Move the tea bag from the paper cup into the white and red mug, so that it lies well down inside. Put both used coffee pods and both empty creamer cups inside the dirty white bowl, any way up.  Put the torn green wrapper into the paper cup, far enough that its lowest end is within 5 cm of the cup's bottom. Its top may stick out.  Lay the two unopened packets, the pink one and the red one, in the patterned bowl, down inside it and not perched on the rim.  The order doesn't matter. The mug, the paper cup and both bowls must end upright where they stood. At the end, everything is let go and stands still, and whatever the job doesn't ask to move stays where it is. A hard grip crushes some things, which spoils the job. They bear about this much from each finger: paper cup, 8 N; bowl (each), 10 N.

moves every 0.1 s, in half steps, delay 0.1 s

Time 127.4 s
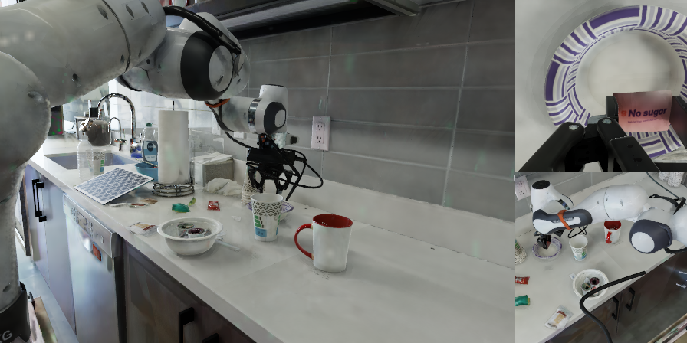C512 R512581514501599513401499517046e462489399

R515522509499510490490
R513516507499510490490
R513508507499508490490
R513502507499506490490
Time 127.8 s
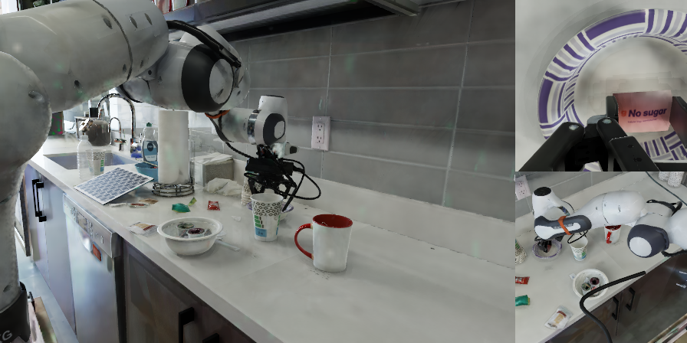C512 R512589514502599513402499521046e462494399

R511498507499504490490
R511496507497504490490
R511496507497502490490
R511498507497502490490
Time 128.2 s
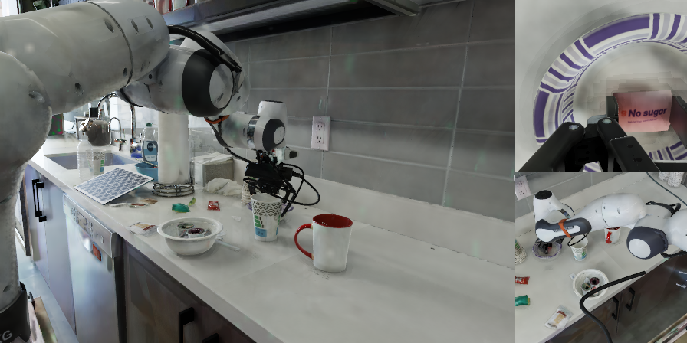C512 R512592514502599514402499522046e462496400

R511498507497502490490
R513492507499502490490
R513488507497502490490
R512488505497502492490
